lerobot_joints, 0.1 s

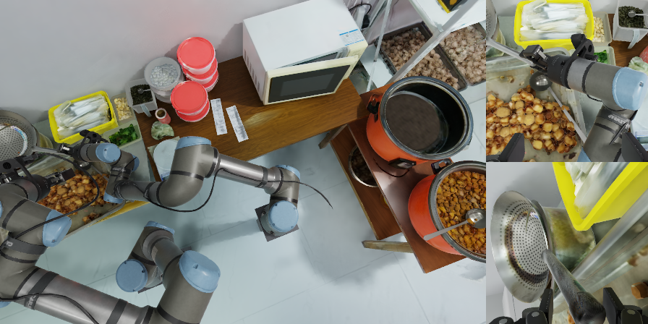R joints -30 -150 -62 6 90 90, 601 484 154, 46 77 -45, -23 -39 -89, 49. L joints -46 -55 -109 -86 71 41, 379 367 425, 48 -1 -88, -1 -100 1, 88. Camera 0 -135 1242, 25 -9 -96, -35 -94 0
{"right_j1.pos": -29.6, "right_j2.pos": -149.6, "right_j3.pos": -62.2, "right_j4.pos": 5.7, "right_j5.pos": 90.2, "right_j6.pos": 90.5, "right_grip.pos": 56, "left_j1.pos": -45.6, "left_j2.pos": -54.6, "left_j3.pos": -109.5, "left_j4.pos": -85.5, "left_j5.pos": 71.0, "left_j6.pos": 41.1, "left_grip.pos": 100}

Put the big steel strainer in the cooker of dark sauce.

{"right_j1.pos": -29.7, "right_j2.pos": -150.0, "right_j3.pos": -61.4, "right_j4.pos": 5.3, "right_j5.pos": 90.2, "right_j6.pos": 90.5, "right_grip.pos": 55, "left_j1.pos": -45.6, "left_j2.pos": -54.6, "left_j3.pos": -109.5, "left_j4.pos": -85.5, "left_j5.pos": 71.0, "left_j6.pos": 41.1, "left_grip.pos": 100}
